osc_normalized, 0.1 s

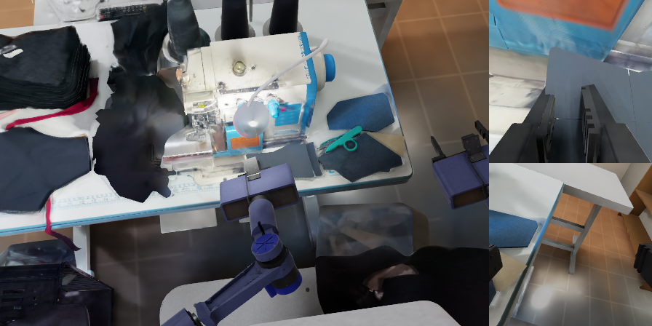R 449 -427 138, 92 0 -39, 12 -95 28, 82. L 478 -27 28, 77 -5 -64, 9 -98 18, 13. Camera 90 46 998, 38 -5 -92, -13 -99 0

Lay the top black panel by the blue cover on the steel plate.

[0.000, 0.000, 0.000, 0.000, 0.000, 0.000, -1.00, -0.002, 0.000, -0.004, -0.003, 0.003, 0.004, 0.72]
